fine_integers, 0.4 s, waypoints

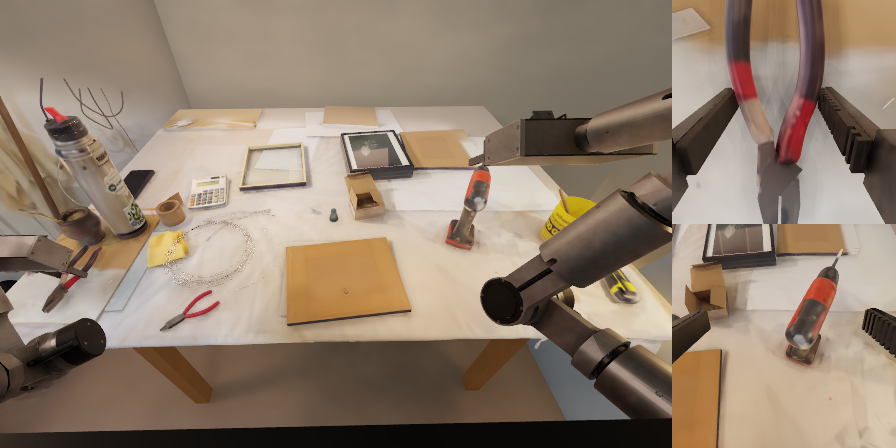R 580 -290 300, 76 0 -65, 0 -100 0, 92. L 552 606 39, 35 0 -94, 0 -100 0, 48. Base. Head 0 45. Camera 144 4 573, 72 -1 -69, -2 -100 -1
57965,-29037,30023,-28524,16,-13123,9200,55248,60642,3922,-30883,44,-5627,4789,0,0,0,-2,7857

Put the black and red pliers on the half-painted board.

57970,-29044,30022,-28523,16,-13124,9200,55451,60717,3401,-30895,45,-5593,563,0,0,0,-1,7838
